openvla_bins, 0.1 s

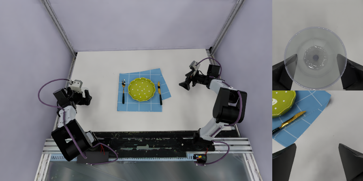R 319 -76 1007, -74 -27 62, 59 -70 40, 88. L -338 37 983, 22 -45 87, 97 17 -16, 79. Camera 955, -3 -50 -87

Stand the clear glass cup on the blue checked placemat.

128 128 128 128 128 128 255 128 128 129 128 128 129 110
